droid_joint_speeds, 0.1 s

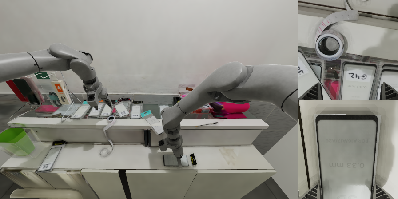R joints 45 -4 -145 -87 78 -50 15, 446 -176 -184, 0 -27 -96, 100 0 0, 70. L joints -45 63 94 -92 29 -47 -66, 625 320 105, 34 6 -94, -17 99 0, 79. Base. Camera 60 21 541, 83 0 -55, 1 -100 1

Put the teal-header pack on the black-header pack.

[-0.03, 0.02, -0.01, 0.01, 0.00, 0.00, -0.03, 0.44, 0.00, 0.00, 0.00, 0.00, 0.00, 0.00, 0.00, 0.33, 0.000, 0.000, 0.00]
